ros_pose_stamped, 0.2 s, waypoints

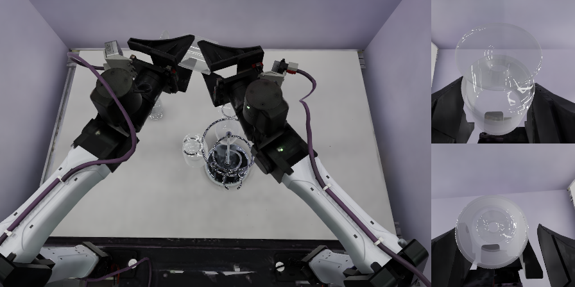R 424 -12 395, 93 36 -4, -3 -2 -100, 86. L 441 33 401, 93 -38 -1, 1 0 100, 68. Camera 71 -37 850, 35 2 -94, 2 -100 -1
right_pose: {position: {x: 0.4245, y: -0.0117, z: 0.3948}, orientation: {x: -0.595, y: 0.405, z: -0.395, w: 0.571}}
right_gripper: {position: 0.0864}
left_pose: {position: {x: 0.4411, y: 0.0326, z: 0.4008}, orientation: {x: 0.590, y: 0.397, z: 0.393, w: 0.583}}
left_gripper: {position: 0.0684}

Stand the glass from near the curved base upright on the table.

right_pose: {position: {x: 0.4310, y: -0.0097, z: 0.4012}, orientation: {x: -0.590, y: 0.402, z: -0.398, w: 0.576}}
right_gripper: {position: 0.0796}
left_pose: {position: {x: 0.4418, y: 0.0353, z: 0.4006}, orientation: {x: 0.590, y: 0.399, z: 0.395, w: 0.580}}
left_gripper: {position: 0.0500}
